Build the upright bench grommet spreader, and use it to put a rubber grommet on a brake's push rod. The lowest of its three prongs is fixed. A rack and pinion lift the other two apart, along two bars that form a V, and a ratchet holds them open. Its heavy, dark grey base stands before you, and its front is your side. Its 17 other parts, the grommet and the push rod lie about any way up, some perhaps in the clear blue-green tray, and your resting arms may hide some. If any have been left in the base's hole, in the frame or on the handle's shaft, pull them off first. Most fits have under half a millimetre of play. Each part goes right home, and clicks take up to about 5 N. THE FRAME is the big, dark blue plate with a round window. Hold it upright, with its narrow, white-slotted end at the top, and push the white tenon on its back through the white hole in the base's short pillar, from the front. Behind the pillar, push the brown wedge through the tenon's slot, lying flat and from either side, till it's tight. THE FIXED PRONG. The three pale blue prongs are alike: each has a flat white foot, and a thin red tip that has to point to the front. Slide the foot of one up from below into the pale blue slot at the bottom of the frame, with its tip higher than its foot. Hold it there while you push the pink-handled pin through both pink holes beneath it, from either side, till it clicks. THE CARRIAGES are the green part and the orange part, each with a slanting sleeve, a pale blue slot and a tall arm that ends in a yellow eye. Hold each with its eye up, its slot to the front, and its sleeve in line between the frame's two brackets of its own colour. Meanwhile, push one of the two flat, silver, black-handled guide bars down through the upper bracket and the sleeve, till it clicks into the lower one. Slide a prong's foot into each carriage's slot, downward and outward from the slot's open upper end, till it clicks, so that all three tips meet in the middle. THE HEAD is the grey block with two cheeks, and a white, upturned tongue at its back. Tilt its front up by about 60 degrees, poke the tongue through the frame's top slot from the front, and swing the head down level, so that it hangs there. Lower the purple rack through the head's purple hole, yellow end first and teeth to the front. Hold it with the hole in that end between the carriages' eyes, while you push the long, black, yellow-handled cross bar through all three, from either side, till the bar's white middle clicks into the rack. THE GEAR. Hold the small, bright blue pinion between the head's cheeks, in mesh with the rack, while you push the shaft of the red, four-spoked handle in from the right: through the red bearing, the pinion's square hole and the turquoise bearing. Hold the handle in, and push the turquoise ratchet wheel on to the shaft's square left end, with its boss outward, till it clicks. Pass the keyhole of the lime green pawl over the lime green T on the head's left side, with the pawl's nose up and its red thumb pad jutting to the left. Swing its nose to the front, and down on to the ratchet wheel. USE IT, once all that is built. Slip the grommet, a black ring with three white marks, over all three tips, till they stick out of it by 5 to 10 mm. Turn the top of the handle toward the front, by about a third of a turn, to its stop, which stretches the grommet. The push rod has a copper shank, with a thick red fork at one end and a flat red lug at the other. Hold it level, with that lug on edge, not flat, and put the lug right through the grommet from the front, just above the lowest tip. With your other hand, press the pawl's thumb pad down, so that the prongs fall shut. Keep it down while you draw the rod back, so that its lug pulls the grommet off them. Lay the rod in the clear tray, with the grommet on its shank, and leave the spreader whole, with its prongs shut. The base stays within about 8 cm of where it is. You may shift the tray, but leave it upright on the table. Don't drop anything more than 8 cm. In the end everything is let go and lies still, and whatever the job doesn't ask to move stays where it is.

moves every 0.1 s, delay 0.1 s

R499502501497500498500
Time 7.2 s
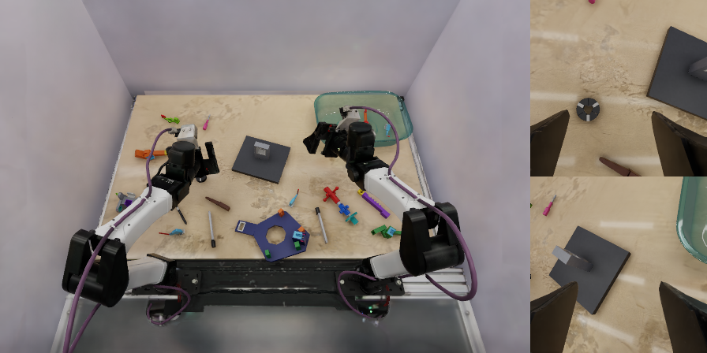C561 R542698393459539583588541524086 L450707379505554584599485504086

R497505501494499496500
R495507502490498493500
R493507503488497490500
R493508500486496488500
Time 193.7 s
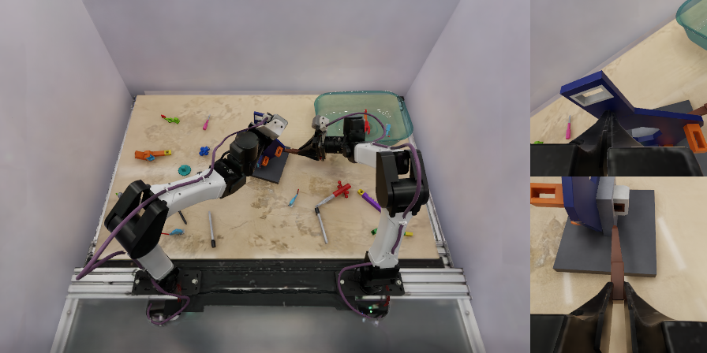C561 R530719396406526522524504597013 L498683396530513595583545467000

R486500508503501503490
R487503507502501502490
R486508504
R486512502
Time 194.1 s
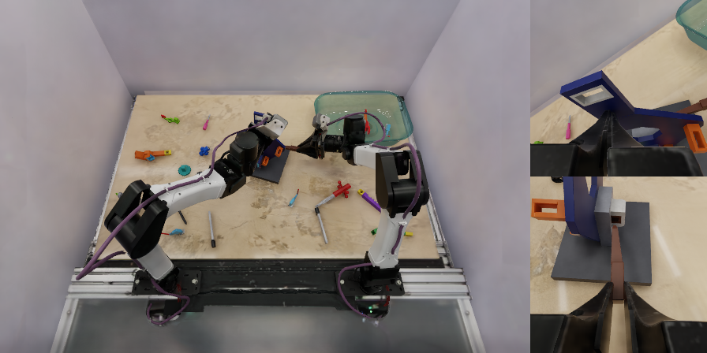C561 R528716397406522524525501597013 L498683396530513595583545467000

R488515502
R489517503
R490518504498502499490
R491520505497502498490
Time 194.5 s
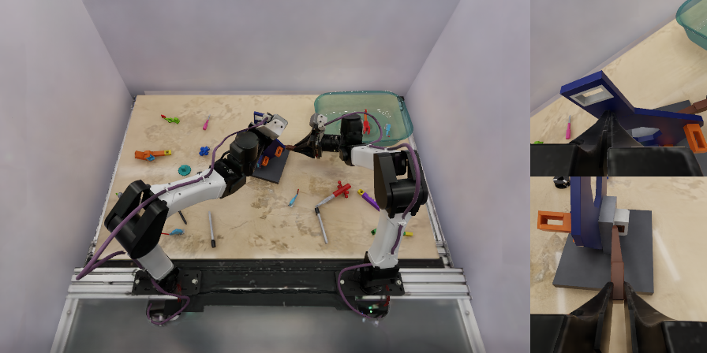C561 R526715397405521523523500597013 L498683396530513595583545467000

R491522505497502498490
R491522505497502498490
R493520506497503498490
R494518506498503498490
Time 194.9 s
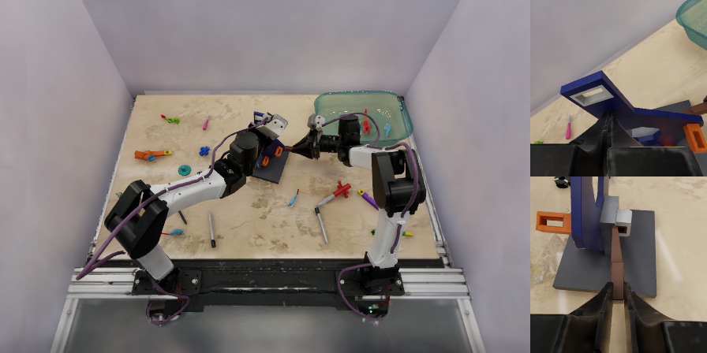C561 R524716397405521522523500597013 L498683396530513595583545467000

R495517506498503498490
R495516506498503498490
R495516506498503498490
R495517506498503498490
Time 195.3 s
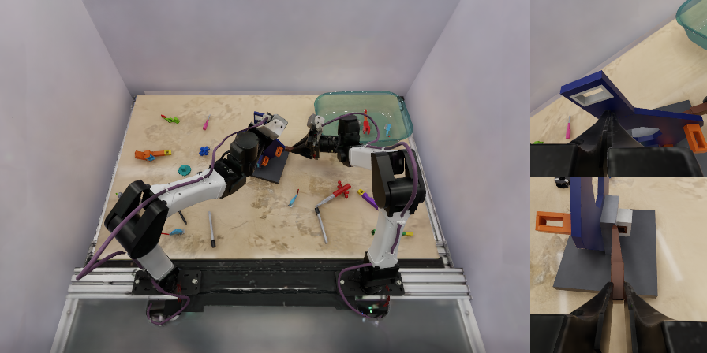C561 R524716397405521522523501597013 L498683396530513595583545467000

R495516506499502498490
R495514505
R495511505
R495510505
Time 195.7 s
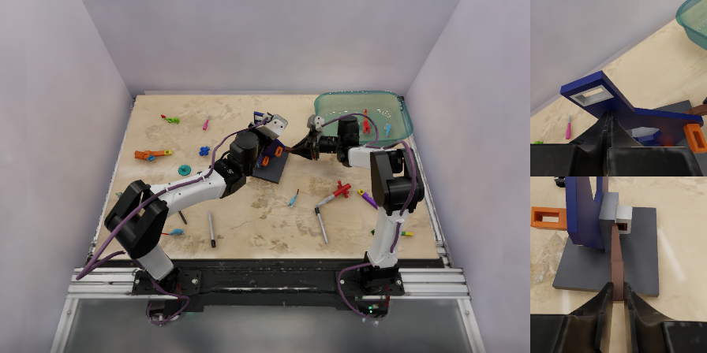C561 R524717397405521522523503597013 L498683396530513595583545467000

R495510505
R495510505
R495509505
R495509505
R495509505
R495509505
R495509505
R495509505
R495509505
R498509504
R500509503
R504509503500502498490
R508509503500503498490
R511509503500503498490
R512509500
R510508500500501498490
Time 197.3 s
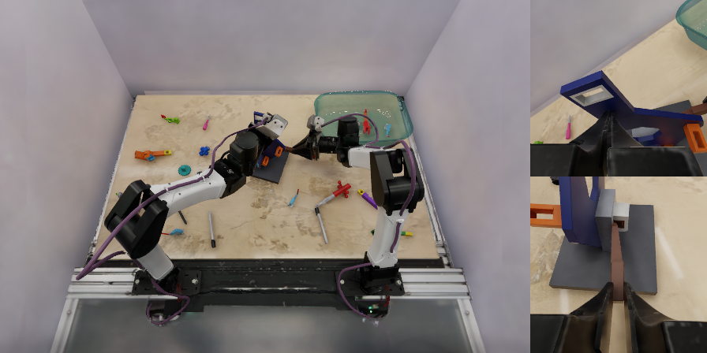C561 R525718398405522523524502597013 L498683396530513595583545467000

R509507501500501497490
R507506502500501496490
R506506502499501496490
R504503504500501495490
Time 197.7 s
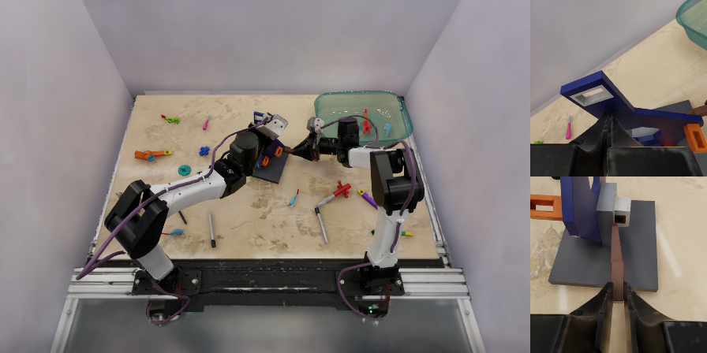C561 R525720397406523523524501597013 L498683396530513595583545467000

R503501505501501495490
R502499506501501495490
R502499506501501495490
R502498504501501496490
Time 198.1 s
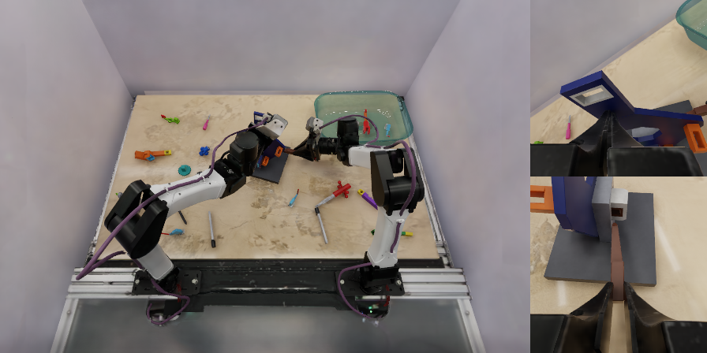C561 R526721398407527524525500597013 L498683396530513595583545467000

R501498503
R500498501
R500496501
R498495502
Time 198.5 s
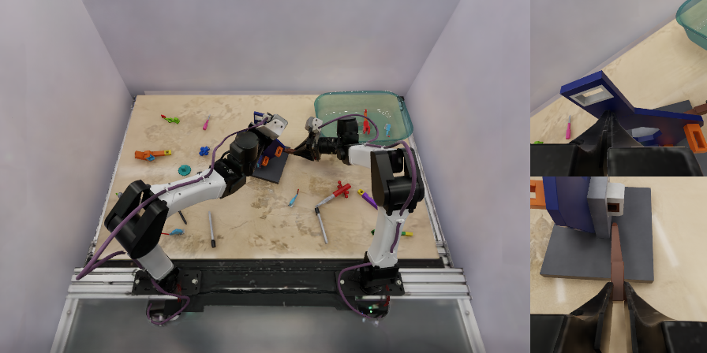C561 R527722398408530525526500597013 L498683396530513595583545467000

R496495502
R495495502
R494497501
R494496502
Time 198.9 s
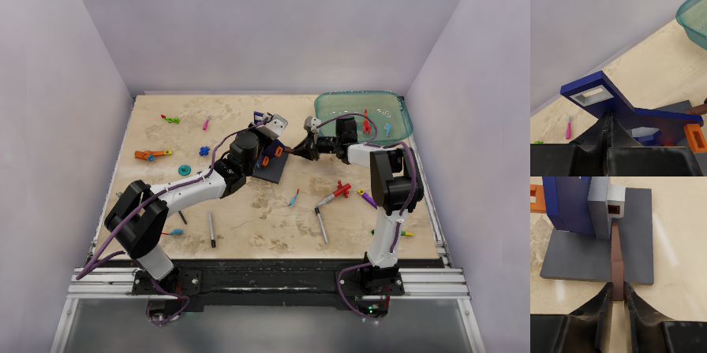C561 R526722398408530524525499597013 L498683396530513595583545467000

R495496502
R495496503
R495496503
R496496503
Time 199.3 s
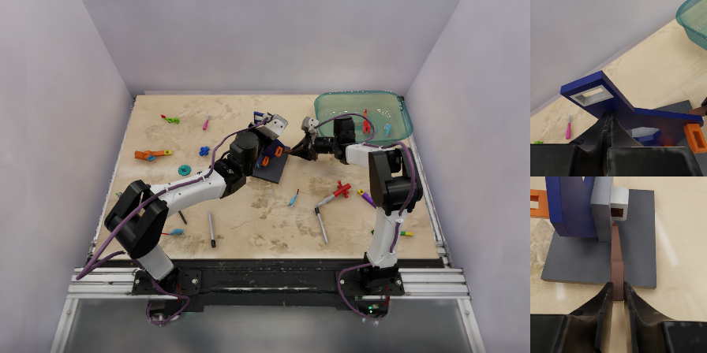C561 R524722398408531524525499597013 L498683396530513595583545467000

R497496503
R498495504
R499495504
R499495504
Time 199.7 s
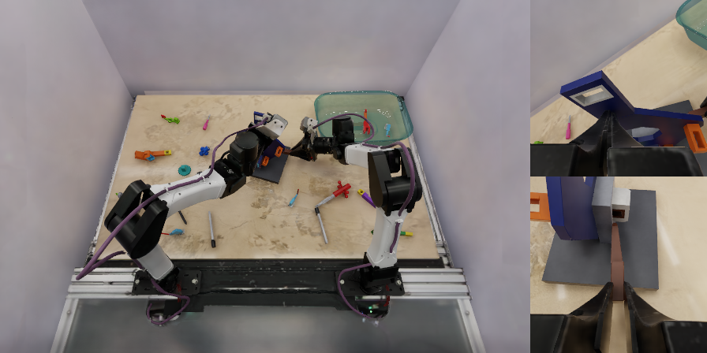C561 R523722398408531524525499597013 L498683396530513595583545467000

R499495504
R499496504
R499497503
R500498502
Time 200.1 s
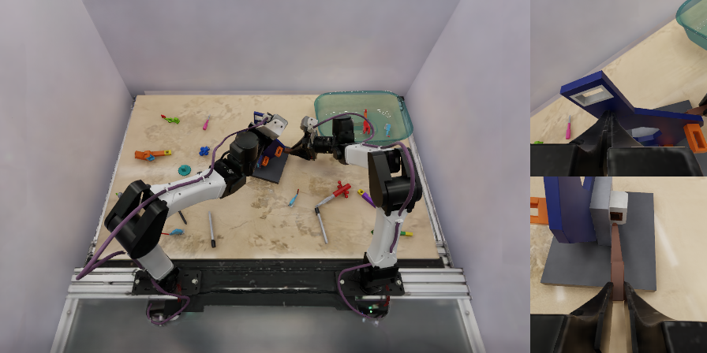C561 R523721399408530525526499597013 L498683396530513595583545467000

hold
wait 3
R499500499499499501490
R498499499
R497498499498499501490
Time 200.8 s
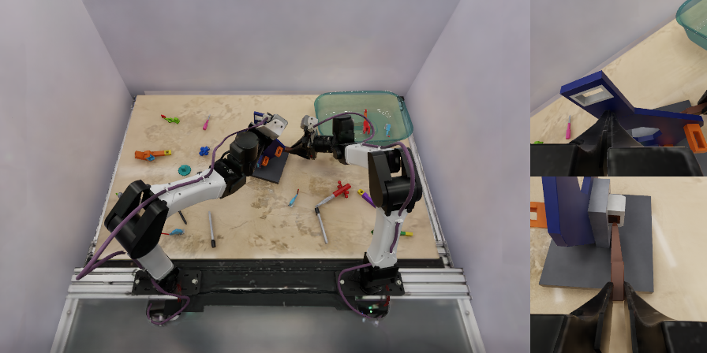C561 R523720399408530525526498597013 L498683396530513595583545467000

R496498498497499501490
R495500497497499501490
R495502496497499501490
R495503496497499501490
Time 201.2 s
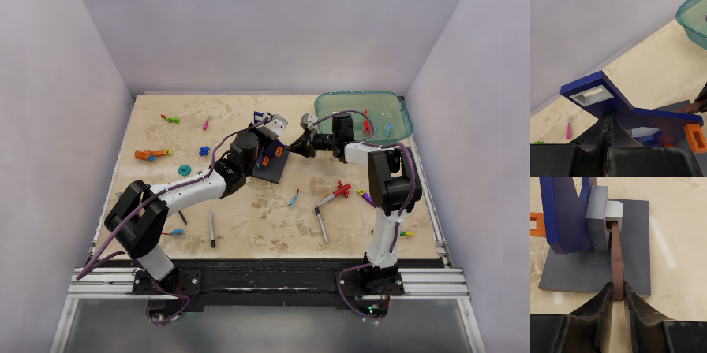C561 R522719400408529525526498597013 L498683396530513595583545467000

R496503497
R496503498
R496504498
R495504499
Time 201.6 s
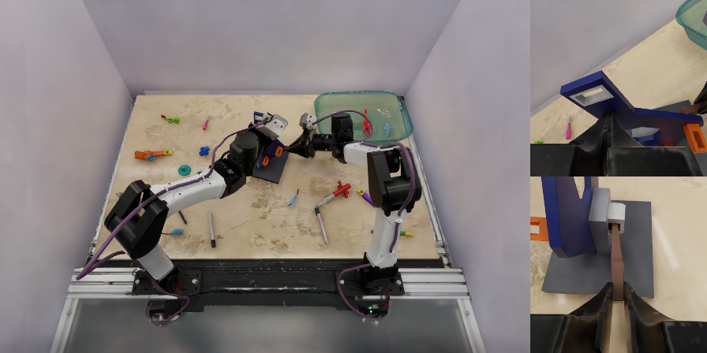C561 R522719399408529525526500597013 L498683396530513595583545467000

R494504499
R494504499
R495504499
R495504499
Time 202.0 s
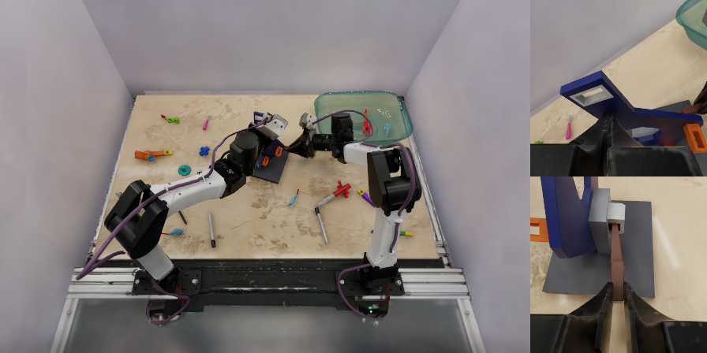C561 R522719399408529525526501597013 L498683396530513595583545467000

R495504499
R495504499
R495503499
R495503499
R495503499
R495503499
R495503499
R495503500
R495503499
R495503499
R496504499
R496506498
R496506498
R497507499
R497508498
R497508498
R496507497
R496507497
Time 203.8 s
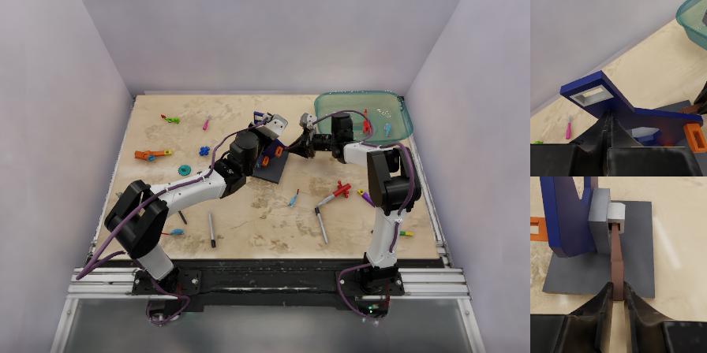C561 R522719399407529525526501597013 L498683396530513595583545467000

R496506496
R496506496
R496505497
R495505498
R495506498
R495506497
R495506497
R495506497
R495506498
R495506498
R495506498
R495506497
R495506497
R495506497
R495506497
R495506498
R495506498
R495506498
R495506497
R495505497
R496504497
R496505498
R497506499
R497507499
R497508498
R496507497
R496507496
R496506496
R496505495
R495504497
R494503498
R494504498
R494505497
R494505497
R494505497
R494505497
R494505497
R494505497
R494505497
R494505497
R494505497
R494505497
R494505497
R494505497
R494505497
R494505497
R495505497
R495505498
R496505498
R497504498
R497504499
R498504499
R499504500
R500503500
R500503500
R500503500
R500503500
R500503500
R500503500
R500503500
R500503500
R500503500
R500503500
R500503500
R500503500
R500503500
R500503500
R500503500
R500503500
R500503500
R500503500
R501503500
R502503500
R502504499
R502505499
R502506499
R502506498
R501506498
R502506498
R502506498
R501506498
R502506498
R502506498
R501506498
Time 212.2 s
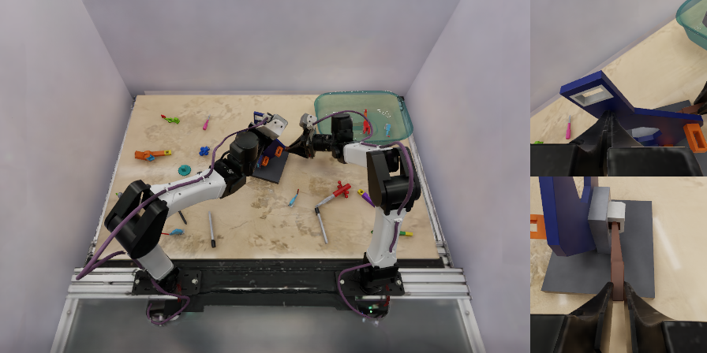C561 R522720400407528524525501597013 L498683396530513595583545467000

R501506498
R501506498
R501506498
R501506498
R502506498
R501506498
R501504499
R500501500
R500500500
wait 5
R501500500
R503501500
R503503499
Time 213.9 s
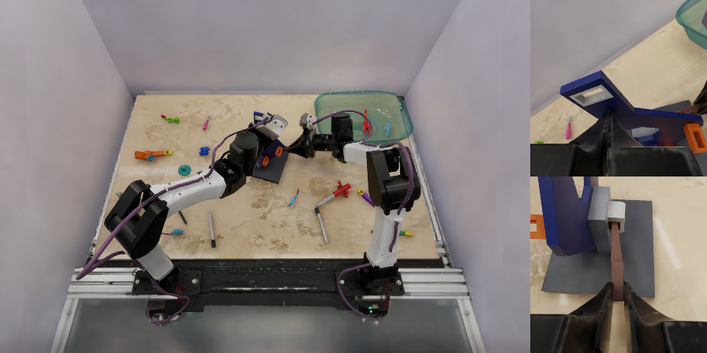C561 R522720400407529524525501597013 L498683396530513595583545467000

R503504499
R502505499
R502506498
R502506498
R502506498
R502506498
R502506498
R502506498
R502506498
R502506498
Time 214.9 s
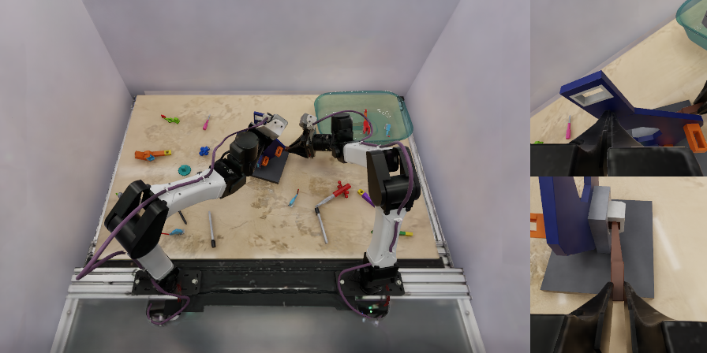C561 R522720400407528524525500597013 L498683396530513595583545467000

R502505498
R502505498
R502503498
R502499499
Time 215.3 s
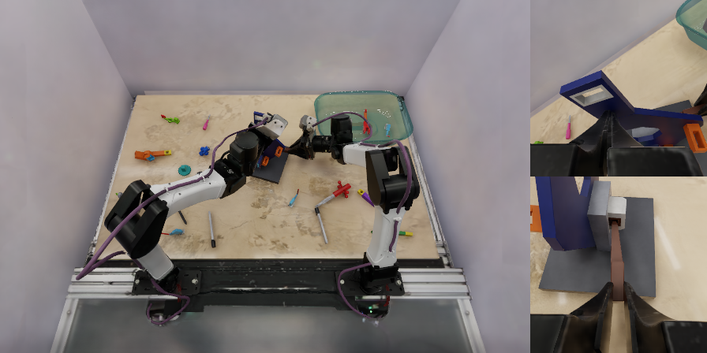C561 R522722399407529523525501597013 L498683396530513595583545467000

R501496500
R501496500
R501496500
R501496500
R501496500
R501496500
R501496500
R501496500
R499495500
R498494501
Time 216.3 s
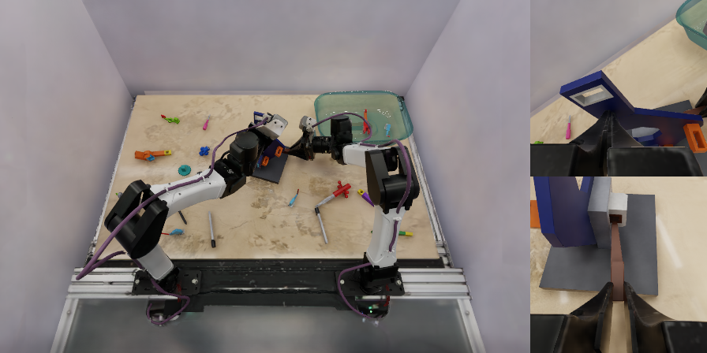C561 R522722399407529523525501597013 L498683396530513595583545467000

R498494501
R498494501
R498493501
R498493501
R498493501
R498494501
R498494501
R498495501
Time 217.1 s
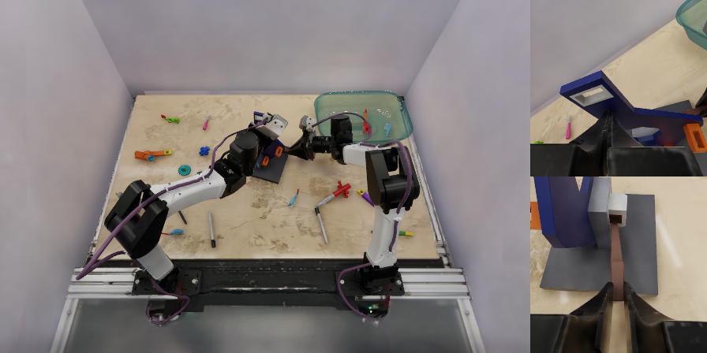C561 R522722399407529524525501597013 L498683396530513595583545467000

R498497501
R499498501
R500499502
R500499502
R500499502
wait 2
